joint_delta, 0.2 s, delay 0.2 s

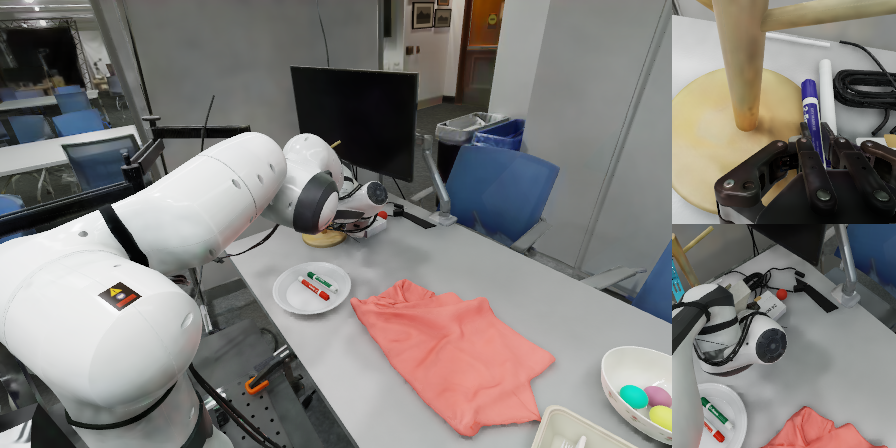R joints 29 79 15 -54 56 152 65, 640 583 32, 9 75 -66, 98 3 18, 17. Camera 93 -329 639, 43 75 -49, 85 -53 -6

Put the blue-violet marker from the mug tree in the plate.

R460432517400523510454483
